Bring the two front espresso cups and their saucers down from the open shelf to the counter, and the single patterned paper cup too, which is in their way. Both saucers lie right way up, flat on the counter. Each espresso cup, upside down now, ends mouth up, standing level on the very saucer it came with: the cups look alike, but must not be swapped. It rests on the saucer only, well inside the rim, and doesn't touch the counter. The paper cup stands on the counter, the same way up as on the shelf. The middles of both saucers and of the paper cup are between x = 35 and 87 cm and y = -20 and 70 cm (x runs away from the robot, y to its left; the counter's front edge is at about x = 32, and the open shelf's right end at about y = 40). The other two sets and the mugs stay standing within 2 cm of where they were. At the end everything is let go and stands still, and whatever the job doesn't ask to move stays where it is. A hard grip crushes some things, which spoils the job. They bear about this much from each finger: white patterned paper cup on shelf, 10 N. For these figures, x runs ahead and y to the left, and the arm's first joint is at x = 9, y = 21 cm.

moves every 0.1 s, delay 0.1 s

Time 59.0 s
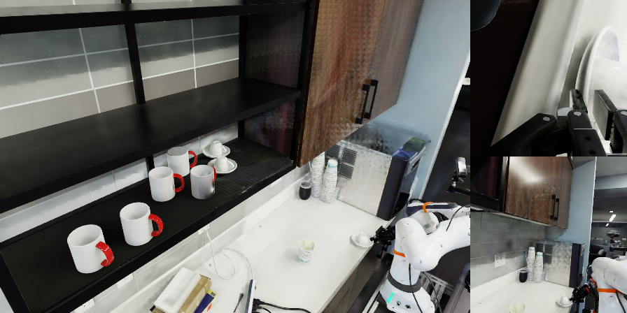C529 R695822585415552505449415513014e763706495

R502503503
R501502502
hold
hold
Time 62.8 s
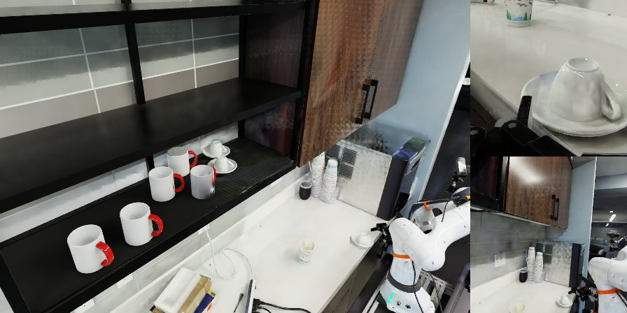C529 R697814589401513492491497600086e761713518

R502491505497501502500
R501493504
R499495503
R499497502
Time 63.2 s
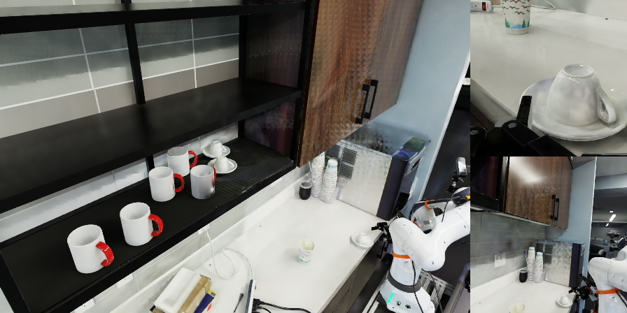C529 R698813590401511492492500600086e761713518

R499498501
hold
hold
hold
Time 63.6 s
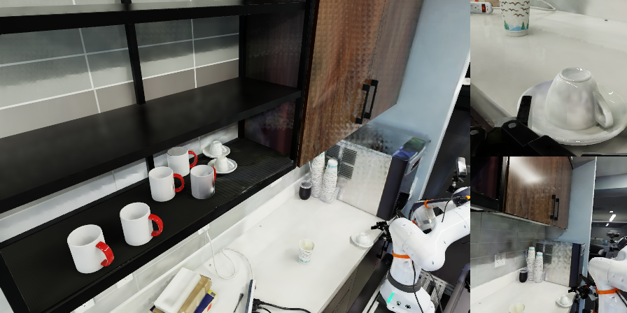C529 R697812590401511492492501600086e761713518

hold
hold
hold
hold
hold
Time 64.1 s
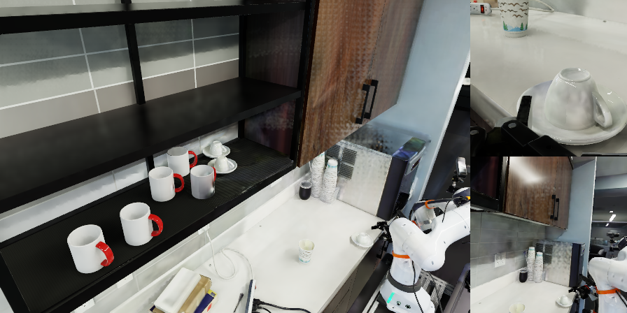C529 R698812590401510492492500600086e761714517

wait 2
R495504498
R490507497500498500500
R481511496500496500500
R473516496500494499500
R467518495500494498500
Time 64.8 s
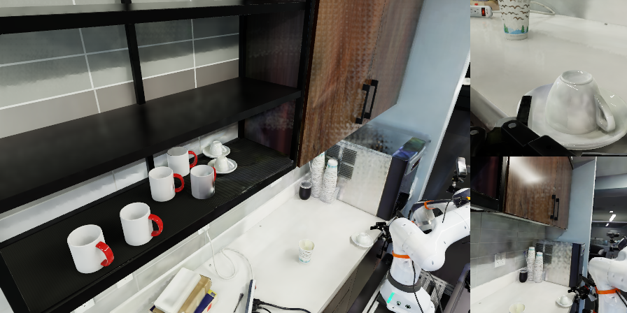C529 R695812590401508491491500600086e761715518

R465519496500495497500
R466516495501496497500
R468514494501497497500
R474511494501498497500
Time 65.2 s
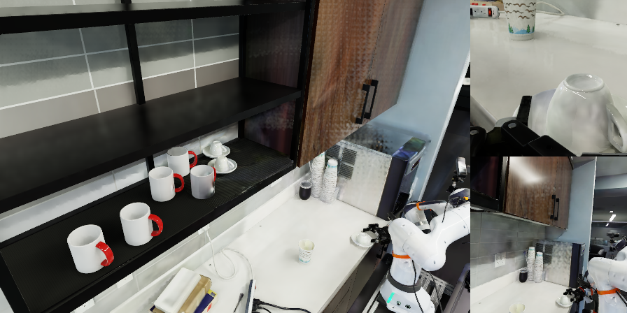C529 R685816589401507487487501599086e760718521

R479510494501499497500
R487508496502499497500
R493507497502499497500
R496507498502499497500
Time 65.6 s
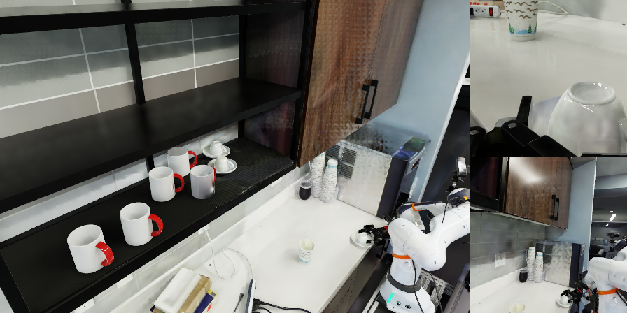C529 R680817588401507486486501599086e760718523

R498507498502500497500
R498507498502500497460
R498507497502499497460
R498505497502499498462
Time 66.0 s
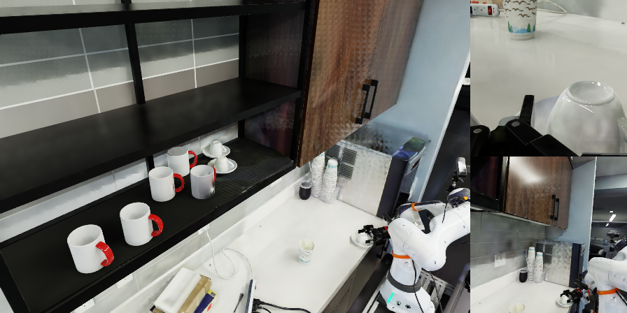C529 R679817589401508486486501599078e760718523

R499504497502499498472
R500503497501499498481
R500503497500499498487
R501503498500499498487
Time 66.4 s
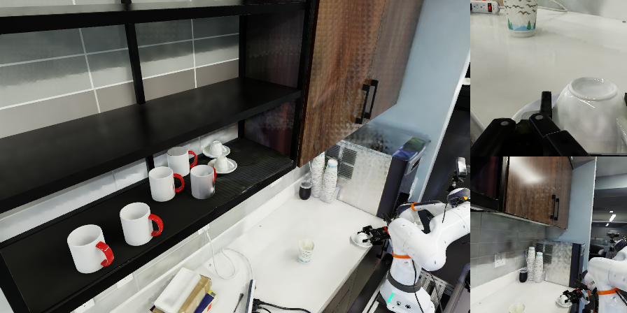C529 R679818588401509486486500599059e760718523

R501503498500499499487
R501503498
R501503498
R501503498
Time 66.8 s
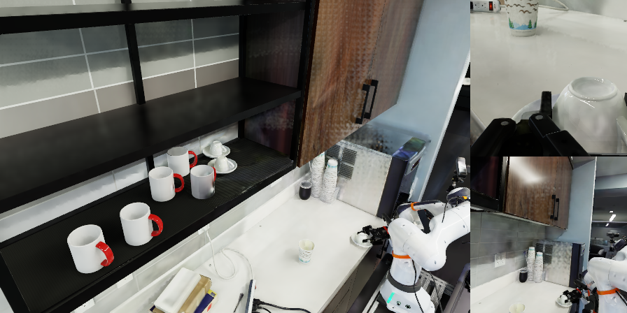C529 R679818588402509485485500599059e760718523

R501503498
R502497498
R502492498
R502481499500503499490
R501470500500505500490
R501458501500509501490
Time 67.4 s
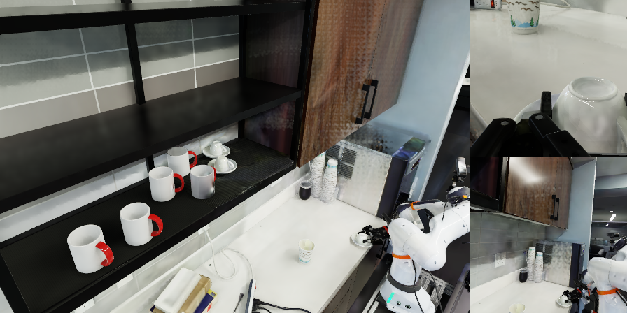C529 R679817587402511485485500599059e759715523

R500447503500514502490
R500447503500516503490e503465454
R500451501500515503490e502468454
R499462500500511504490
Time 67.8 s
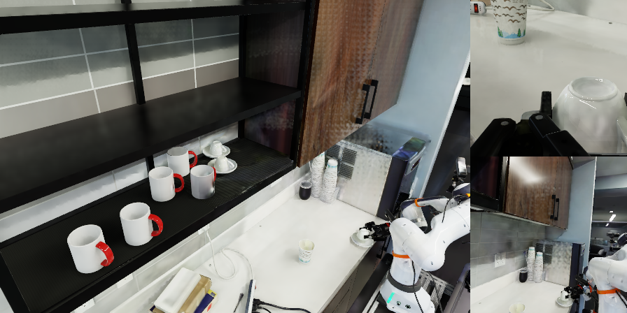C529 R679808588401513495494500600059e759707516

R498472502499508504490
R497479505499505504490
R496482508500504504490
R496482509500504504490
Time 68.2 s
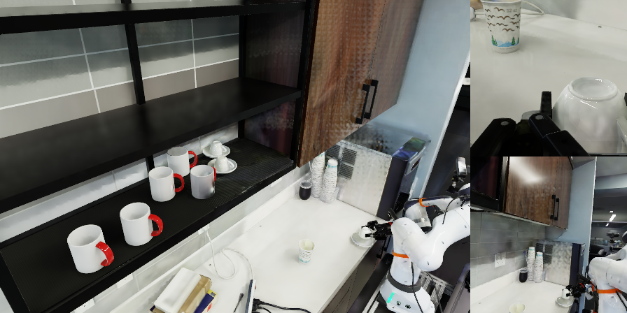C529 R680805586401514500500500600059e759703510

R497482509500504504490
R499485507500503504490
R501490504500502503490
R502494501
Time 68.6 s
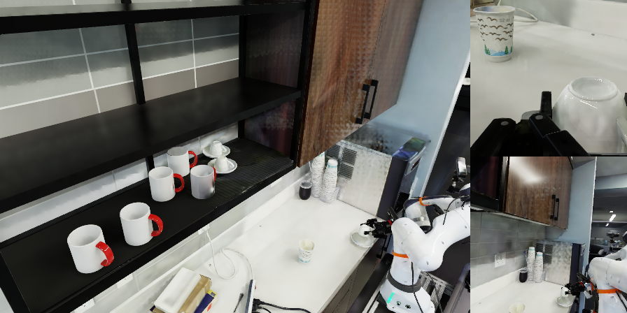C529 R679801588401512502502499600059e759702509

R501497500
R500498499
hold
hold
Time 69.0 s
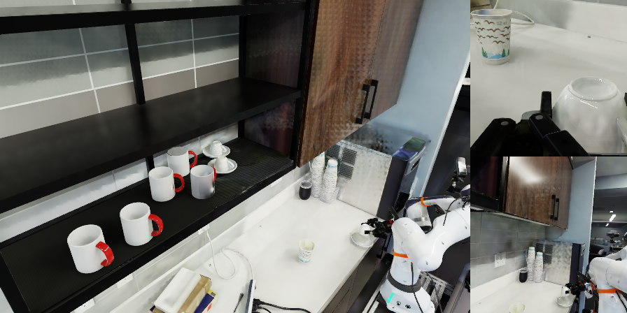C529 R679800588401511504504499600059e760702508

hold
hold
hold
hold
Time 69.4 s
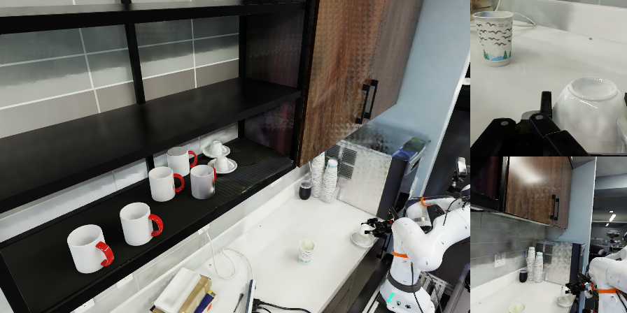C529 R679800588401510503503500600059e760702508

hold
R500501502
R500501502
R500501502
R500501502
R500501502
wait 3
